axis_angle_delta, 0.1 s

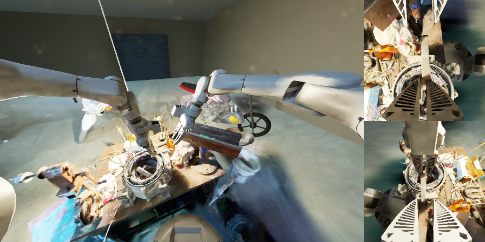R 479 74 335, -14 47 -87, 97 25 -2, 39. L 441 202 268, 3 -16 -99, -97 -25 1, 15. Base. Camera 51 27 760, 83 1 -56, 0 -100 -1

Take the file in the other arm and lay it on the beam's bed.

right position: 0.0 0.0 0.0; rotation: -0.85 -0.42 0.31 0.1; gripper: 4.0
left position: 0.2 -0.1 0.1; rotation: -0.37 -0.87 -0.31 0.2; gripper: 0.0
base: 0.0 0.0 0.0
